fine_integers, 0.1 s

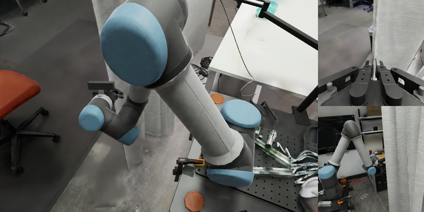R 516 -42 100, 33 -82 -47, -93 -38 0, 5. Camera 96 429 734, 24 -58 -78, -92 -38 0
51602,-4235,10047,18994,-12820,11424,476

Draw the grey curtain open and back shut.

51673,-6603,10045,18990,-12796,11436,5
